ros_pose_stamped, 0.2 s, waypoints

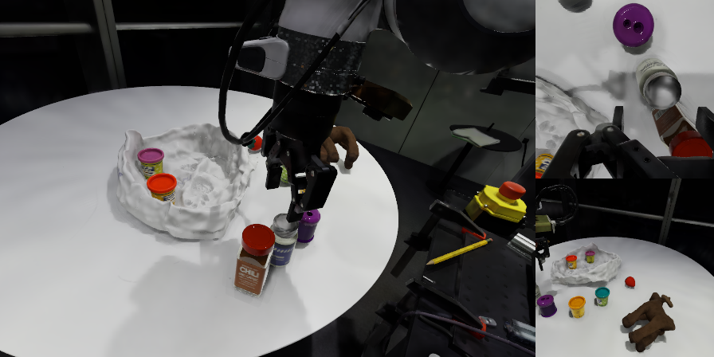R 416 219 122, 0 1 -100, -89 46 1, 66. Camera 278 477 366, 45 -68 -58, -77 -63 14
pose: {position: {x: 0.4158, y: 0.2187, z: 0.1221}, orientation: {x: -0.522, y: 0.853, z: 0.005, w: 0.002}}
gripper: {position: 0.0657}

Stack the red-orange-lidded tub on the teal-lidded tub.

pose: {position: {x: 0.4481, y: 0.2230, z: 0.1542}, orientation: {x: -0.554, y: 0.833, z: -0.001, w: -0.003}}
gripper: {position: 0.0655}
